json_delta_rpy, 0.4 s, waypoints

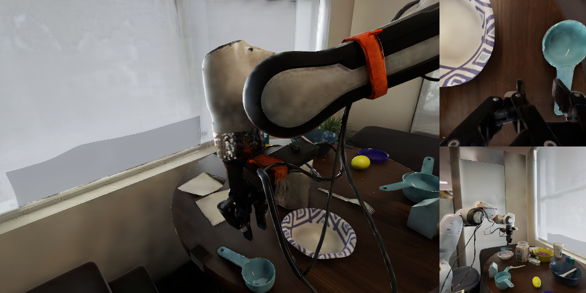R 533 324 76, -13 -1 -99, 10 100 -3, 37. Camera 299 608 420, 68 -62 -39, -69 -71 -9

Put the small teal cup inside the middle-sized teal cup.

{"arm": {"position": {"x": 27.5, "y": 42.2, "z": -16.6}, "rotation": {"roll": 1.5, "pitch": 0.7, "yaw": 3.7}, "grip": 0.43}}
